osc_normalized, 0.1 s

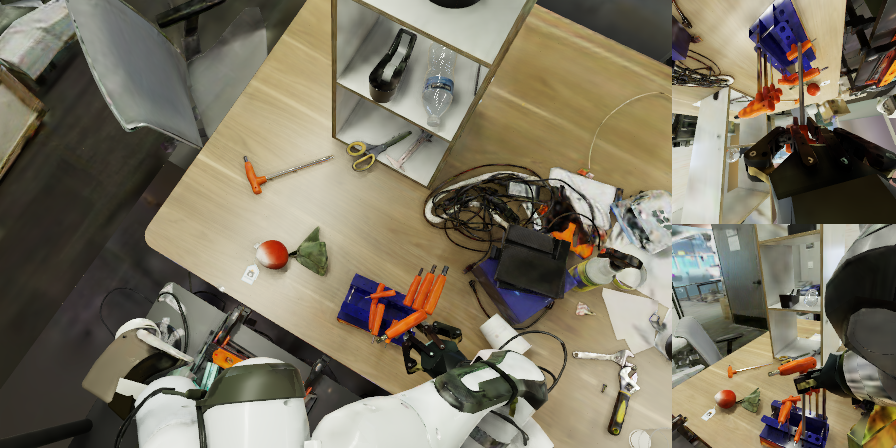R 393 -212 276, 29 76 -59, -90 43 11, 17. Camera 251 -115 1345, 22 13 -97, 54 -84 1

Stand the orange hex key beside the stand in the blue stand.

[-0.003, 0.001, 0.002, 0.004, 0.003, -0.001, 1.00]
